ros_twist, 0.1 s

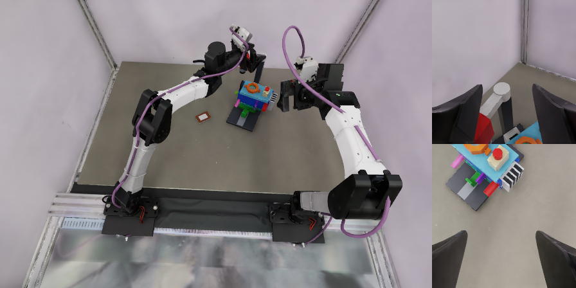R 350 -258 241, 72 27 -64, 33 -94 -3, 86. L 530 -135 305, 58 -80 18, -80 -60 -5, 65. Camera -192 -1 869, 49 1 -87, 4 -100 2

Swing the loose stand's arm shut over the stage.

right_twist: {linear: {x: 0.000, y: 0.000, z: 0.000}, angular: {x: 0.00, y: 0.00, z: 0.00}}
right_gripper: {position: 0.086}
left_twist: {linear: {x: 0.026, y: 0.030, z: 0.006}, angular: {x: 0.04, y: 0.09, z: 0.14}}
left_gripper: {position: 0.064}
